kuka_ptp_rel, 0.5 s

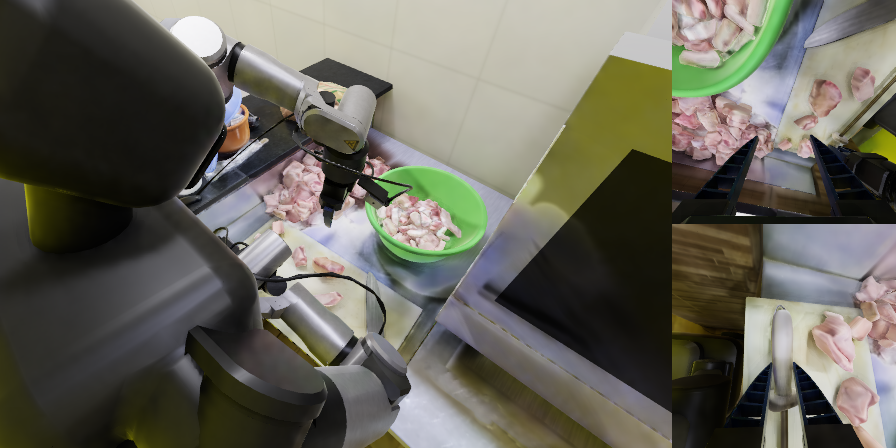R joints -40 -15 71 -115 157 -77 84, 191 151 40, 14 51 -85, 98 7 20, 29. L joints -110 34 -100 -76 -71 -78 -84, 409 65 176, -2 14 -99, -91 -41 -4, 75. Camera 31 -287 762, 47 42 -78, 68 -73 1

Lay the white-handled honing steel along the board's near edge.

R: PTP_REL {A1 -0.63, A2 -0.18, A3 0.25, A4 -0.04, A5 -0.33, A6 0.14, A7 0.42}
R: GRIP(55.9)
L: GRIP(75.1)
